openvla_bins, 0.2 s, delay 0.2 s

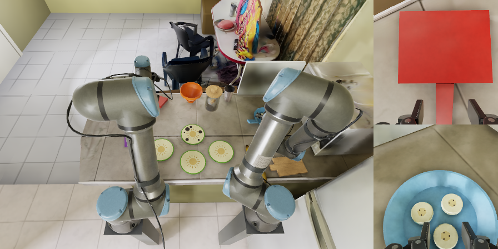R 474 -30 1204, 31 -2 95, 87 41 -27, 42. L -223 -123 1222, -1 56 83, 92 33 -21, 56. Camera 997, 1 -57 -82

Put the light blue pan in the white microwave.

128 127 126 128 128 128 121 128 128 128 128 128 128 164
